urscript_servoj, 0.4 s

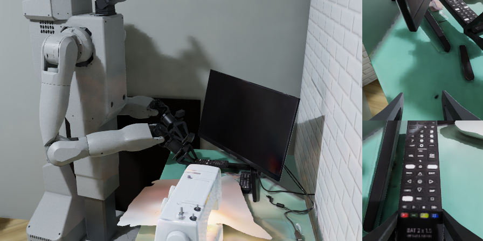R joints 3 -15 36 106 -38 -30 -43, 518 -17 40, 80 8 -60, 4 -100 -9, 45. L joints -32 4 -2 -125 -11 33 22, 411 154 79, 79 -30 -53, -38 -92 -4, 43. Camera 1042 -1661 871, -32 88 -34, 94 34 0
servoj([0.0529, -0.2571, 0.6276, 1.8451, -0.6552, -0.5320, -0.7419]) # right
rq_move(128) # right
servoj([-0.5518, 0.0766, -0.0268, -2.1860, -0.1937, 0.5772, 0.3870]) # left
rq_move(132) # left

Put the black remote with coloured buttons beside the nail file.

servoj([0.1731, -0.2571, 0.6074, 1.9386, -0.5966, -0.5980, -0.7627]) # right
rq_move(164) # right
rq_move(131) # left
